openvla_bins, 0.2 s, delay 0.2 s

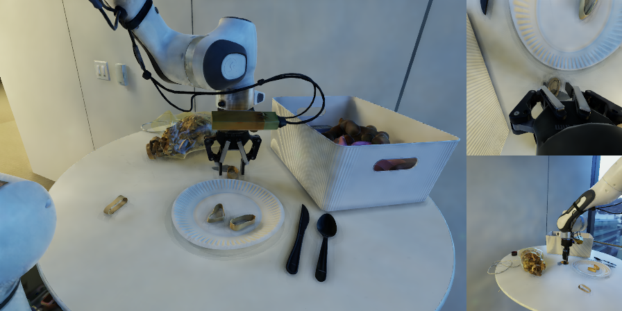R -4 38 678, -3 90 44, -99 3 -13, 52. Camera 346, 4 -90 -44

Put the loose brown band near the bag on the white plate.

128 128 128 128 128 128 152
